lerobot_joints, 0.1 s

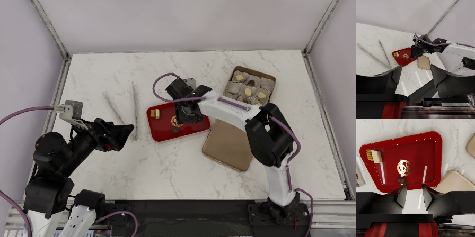R joints 44 117 91 -42 17 35, 339 -5 67, 45 7 -89, 13 -99 -1, 44. L joints -12 23 45 -30 18 -28, 183 194 312, 85 -51 -13, -38 -78 50, 87. Camera -169 7 955, 50 3 -86, 0 -100 -3
{"right_j1.pos": 44.1, "right_j2.pos": 117.0, "right_j3.pos": 90.9, "right_j4.pos": -41.8, "right_j5.pos": 16.8, "right_j6.pos": 34.6, "right_grip.pos": 50, "left_j1.pos": -12.2, "left_j2.pos": 23.0, "left_j3.pos": 44.9, "left_j4.pos": -29.8, "left_j5.pos": 17.9, "left_j6.pos": -27.5, "left_grip.pos": 100}

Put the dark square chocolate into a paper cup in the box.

{"right_j1.pos": 47.7, "right_j2.pos": 119.0, "right_j3.pos": 92.8, "right_j4.pos": -39.3, "right_j5.pos": 19.7, "right_j6.pos": 36.9, "right_grip.pos": 50, "left_j1.pos": -12.2, "left_j2.pos": 23.0, "left_j3.pos": 44.9, "left_j4.pos": -29.8, "left_j5.pos": 17.9, "left_j6.pos": -27.5, "left_grip.pos": 100}
